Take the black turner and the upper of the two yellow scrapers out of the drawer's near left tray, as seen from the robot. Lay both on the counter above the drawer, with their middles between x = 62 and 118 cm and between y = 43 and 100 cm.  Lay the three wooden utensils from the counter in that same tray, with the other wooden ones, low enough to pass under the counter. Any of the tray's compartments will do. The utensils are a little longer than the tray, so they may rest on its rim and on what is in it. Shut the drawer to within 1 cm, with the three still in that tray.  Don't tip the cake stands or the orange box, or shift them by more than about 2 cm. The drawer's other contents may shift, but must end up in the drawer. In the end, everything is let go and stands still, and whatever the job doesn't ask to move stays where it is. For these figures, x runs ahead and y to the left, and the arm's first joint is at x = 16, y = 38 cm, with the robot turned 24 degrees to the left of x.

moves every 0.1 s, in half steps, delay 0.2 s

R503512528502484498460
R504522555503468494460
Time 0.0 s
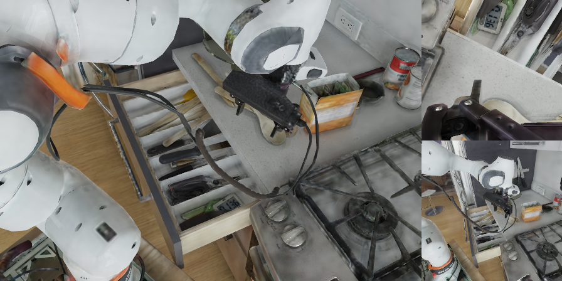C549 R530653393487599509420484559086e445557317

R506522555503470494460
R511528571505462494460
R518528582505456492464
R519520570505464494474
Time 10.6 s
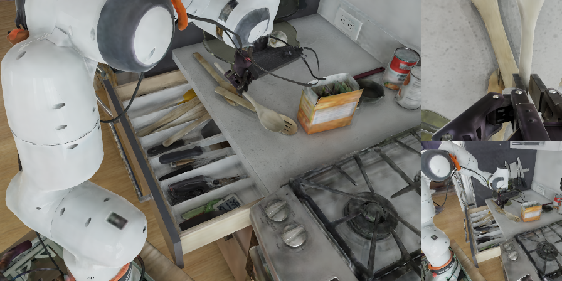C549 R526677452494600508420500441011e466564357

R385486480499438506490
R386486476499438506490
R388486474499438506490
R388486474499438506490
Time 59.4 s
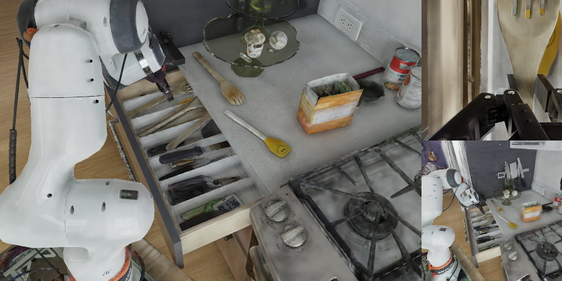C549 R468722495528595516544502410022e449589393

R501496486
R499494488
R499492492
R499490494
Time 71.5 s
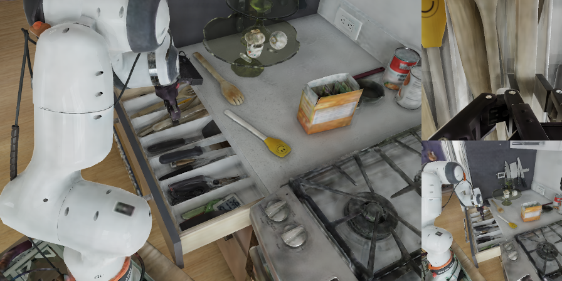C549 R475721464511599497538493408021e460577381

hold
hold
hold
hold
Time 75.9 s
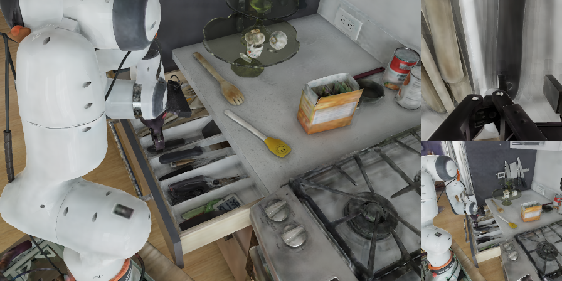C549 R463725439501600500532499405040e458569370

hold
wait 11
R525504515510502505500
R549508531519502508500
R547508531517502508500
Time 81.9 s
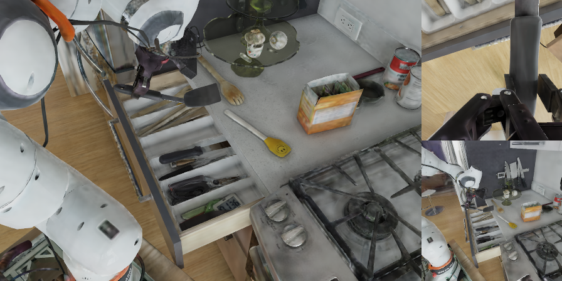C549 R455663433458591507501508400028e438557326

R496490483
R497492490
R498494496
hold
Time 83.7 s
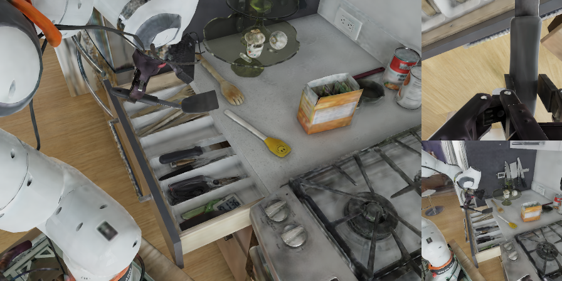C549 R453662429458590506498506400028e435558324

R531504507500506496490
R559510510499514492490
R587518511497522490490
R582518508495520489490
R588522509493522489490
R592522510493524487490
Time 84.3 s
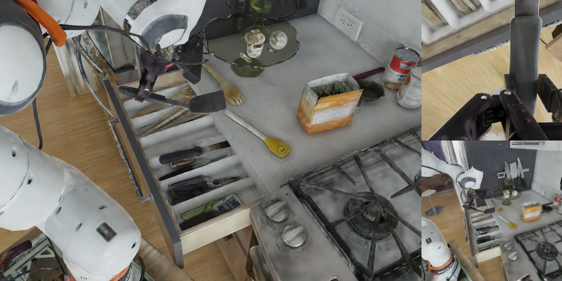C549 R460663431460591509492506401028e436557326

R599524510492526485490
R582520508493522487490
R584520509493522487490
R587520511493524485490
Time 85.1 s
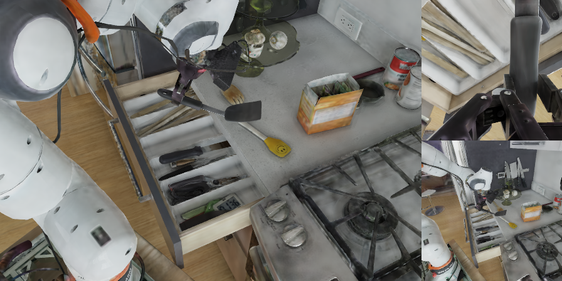C549 R484668433471595513471504404028e443557333

R599522512493526485490
R581518510493522487490
R583520511493522487490
R587520511493524487490
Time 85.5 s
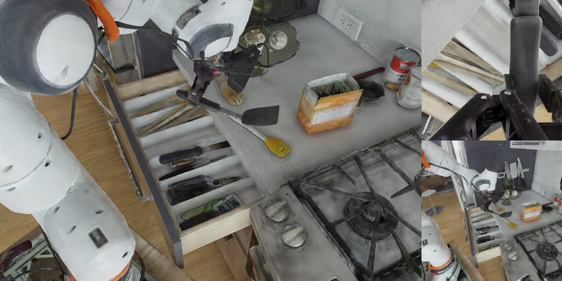C549 R496671434476596514461504408028e448557337

R597520512493526485490
R581518510495520487490
R585518513495522487490
R589520513493524487490
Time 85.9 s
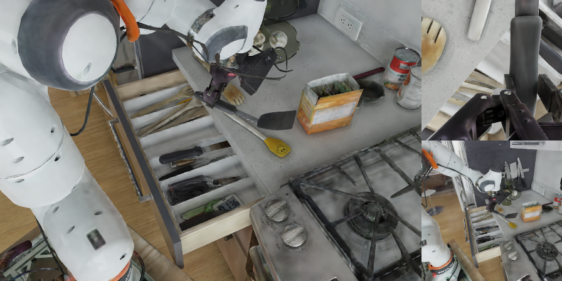C549 R508673435482597514452504413028e454558341

R597520514493526485490
R581518512495520487490
R583518513495522487490
R587518515493524487490
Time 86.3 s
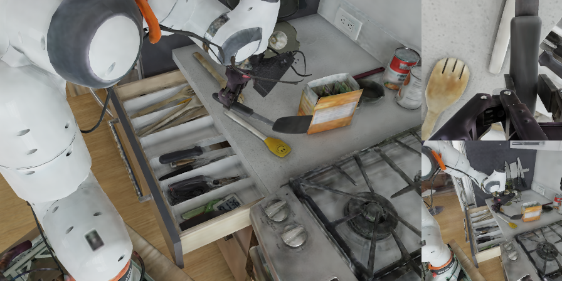C549 R520676437488598514443505418028e460559344

R597518516493526485490
R581516514495520487490
R573524514495518485490
R561530512493516485490
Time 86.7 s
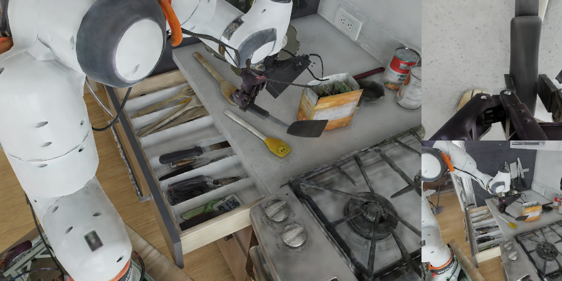C549 R532678438494599512434505425028e466561348

R549528511495514487490
R533530509495508487490
R523530508495506487490
R516528506493504487490
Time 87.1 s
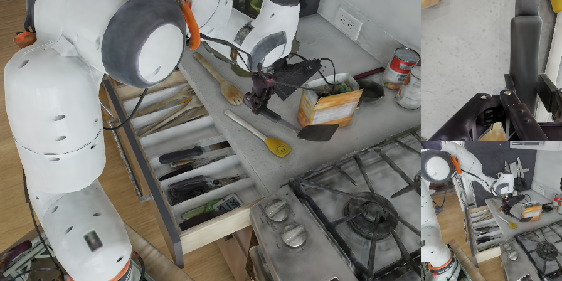C549 R540682438499600510429506430028e471563351

R510524505495502489490
R507520507495502489490
R505518509497502490490
R505516509497502490490
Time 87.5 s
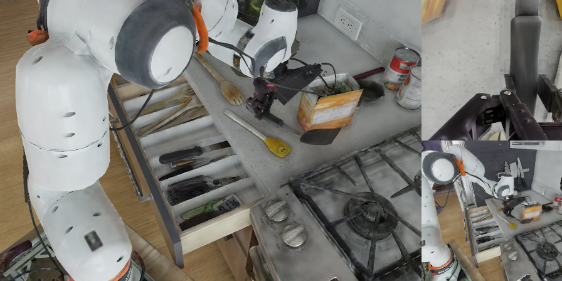C549 R542687438502600507428506431028e474565353

R505516509497500490490
R505512507497500492490
R503508506499500492490
R503502508499500492490
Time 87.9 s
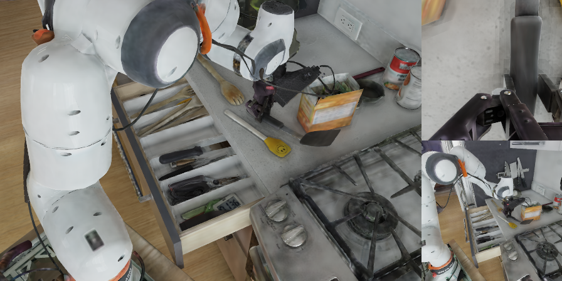C549 R542690438504600505428506431028e475566354

R503498508501500492490
R503496508501500494490
R501496508501502494490
R499498506
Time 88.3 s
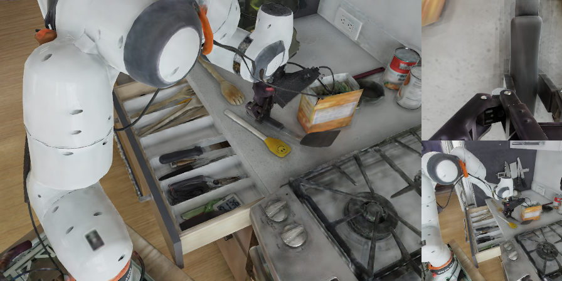C549 R543691438505600504428507430028e475566355

hold
hold
hold
R500500496
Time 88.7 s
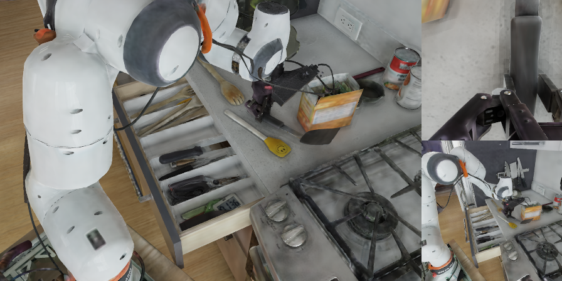C549 R543690439507600505428508431028e475566355

R500500496
hold
hold
hold
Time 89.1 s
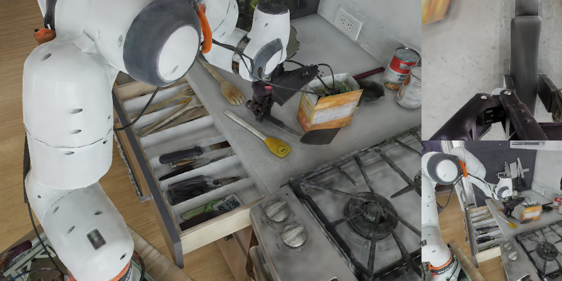C549 R543690439507600505428508431028e475566355

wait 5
R498500498500498500514
R498500498500498500512
R500498498500498500512
R500498498
R498498498
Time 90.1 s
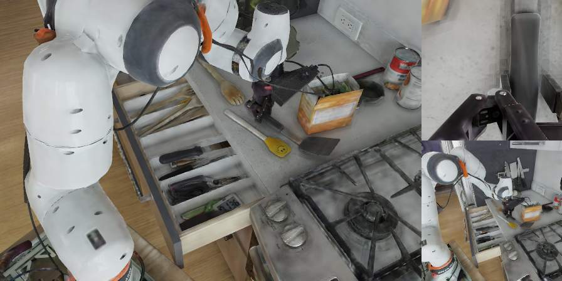C549 R543690439507600504428508431038e475566355

hold
hold
hold
hold
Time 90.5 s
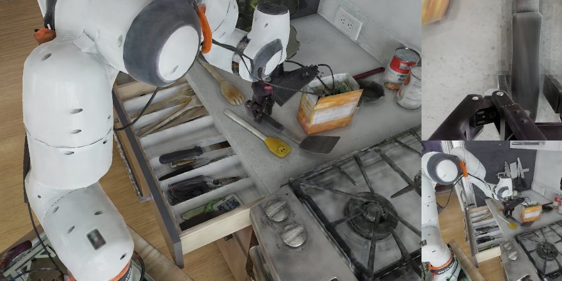C549 R543690439507600505428508431040e475566355

hold
hold
R496468500500502500500
R492438499
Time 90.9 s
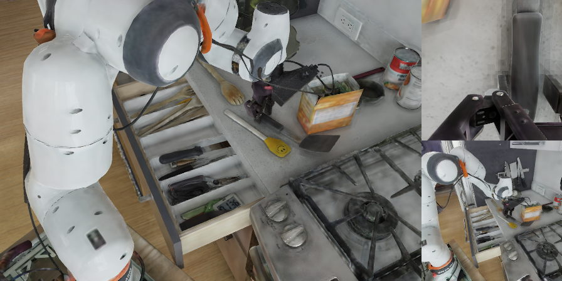C549 R543690439507600505429508431040e475566355

R481432504502508498460
R471438507504512500460
R446458520510526499464
R422480530514538499474
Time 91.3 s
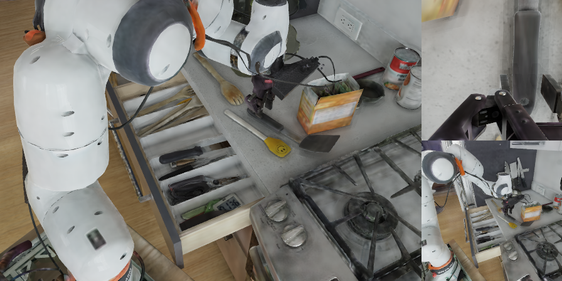C549 R543684440510599506429511431031e472564353

R431494527512534501484
R424502534514536499494
R426502539518542498500
R440502534516538498500
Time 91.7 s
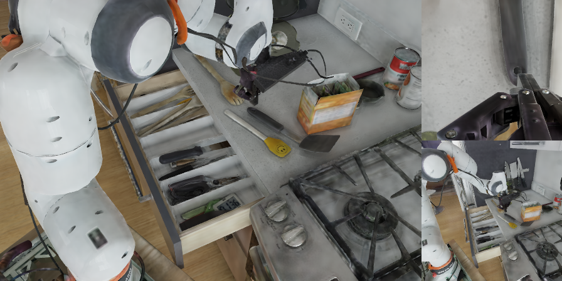C549 R534680444512599510421516440000e466562350

R432502535517540496500
R430500539519542494500
R440498534517536496500
R434498539519538496500
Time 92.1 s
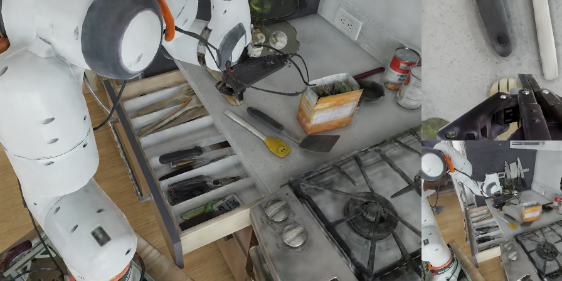C549 R525680449516597515413521456000e463561350

R431498543521544496500
R448498535517538496500
R441500544518540498500
R440500552523544496500
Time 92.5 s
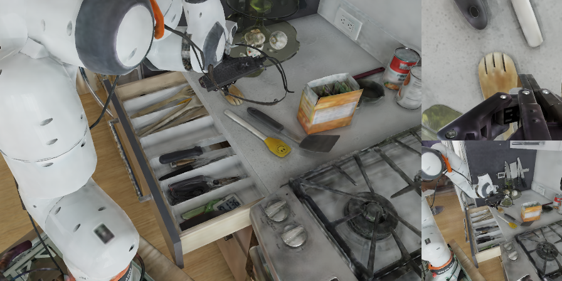C549 R515680455522595521407527474000e460560349

R457500544518536498500
R454504552522538500500
R455508562526542501500
R454512578530546499500
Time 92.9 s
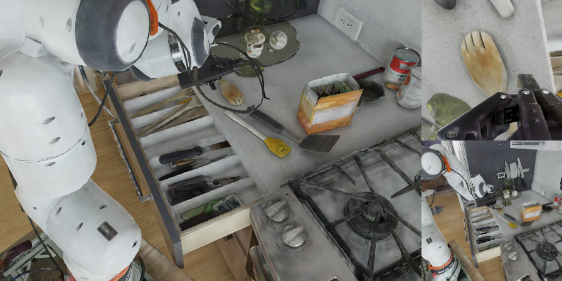C549 R507680460529592525406532492000e458560350

R452516590532550501500
R463518603536550502500
R474518612536550502500
R488522615538550502500
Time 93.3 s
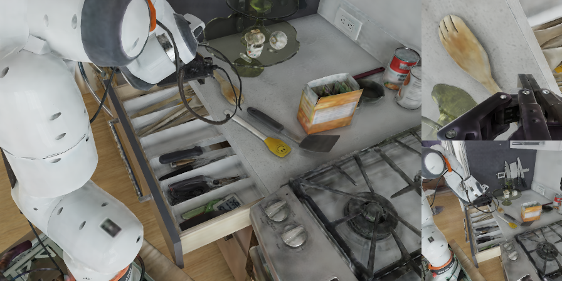C549 R498679468536588532407533515000e458561353

R498522618536550502500
R505524623538550500500
R511524626538550498500
R513524628540548498500
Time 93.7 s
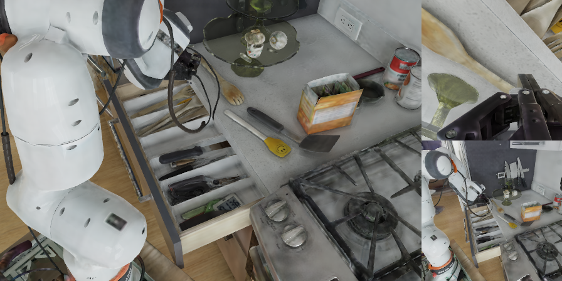C549 R492680480542582539412526540000e460564361

R515524630542548498500
R515524626540544498500
R516522616537540496500
R518522602531536495500
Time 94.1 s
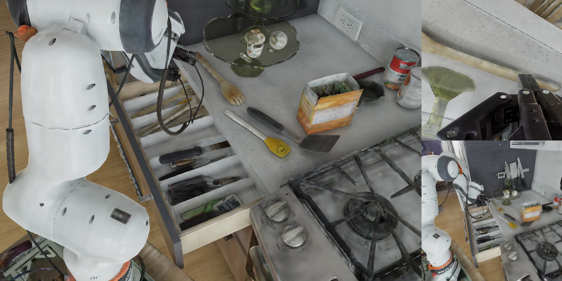C549 R491682494551574544423516561000e461570371

R518518576523526496500
R517516566519522496500
R518512558519520496500
R518510554517520496500
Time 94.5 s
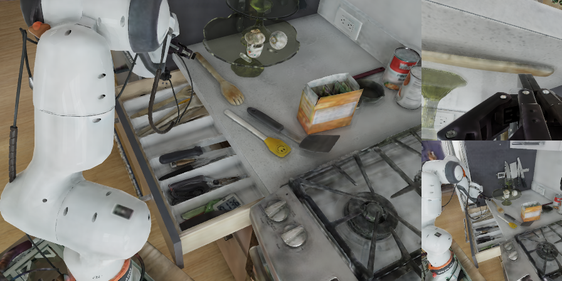C549 R491684505557568546432507573000e460576379

R515510552515520495500
R513512548515518495500
R513512546513516495500
R514512544513516495500
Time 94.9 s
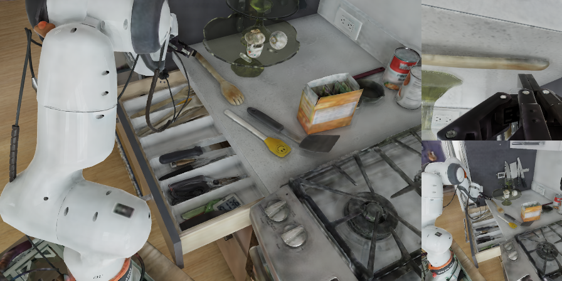C549 R492684509559565547437503577000e460579382

R514512542513516493500
R514510536511514493500
R513510530509510495500
R511510525507508495500
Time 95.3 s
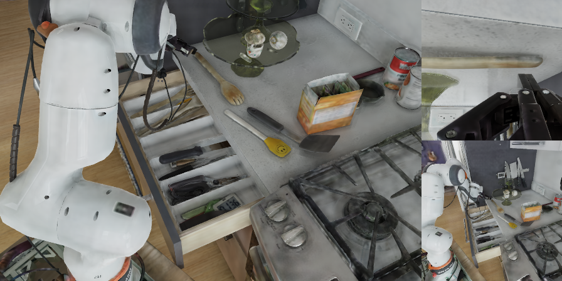C549 R492685512562563547440499580000e460581385

R514508522505508494500
R514508520505508494500
R512508519505508494500
R508510517502506496500
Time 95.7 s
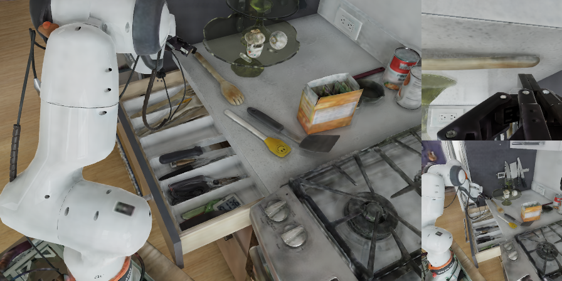C549 R492685513562563547441498581000e459582386

R505508513
R503504508
R504500502
R502498498
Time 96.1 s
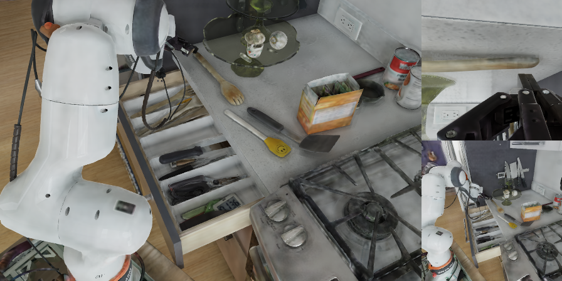C549 R493686516565561546443498582000e459584388

R500496496
R499498494
R499498494
R499498494
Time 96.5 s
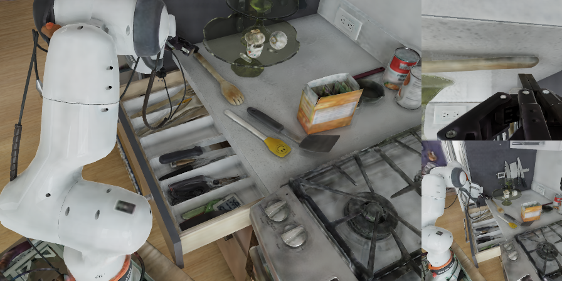C549 R493686516565560546443498582000e459585389

R499498494
R499498494
R499498494
R499498494
R499498494
R499498494
R499498494
R499498494
R499500494
R498500496
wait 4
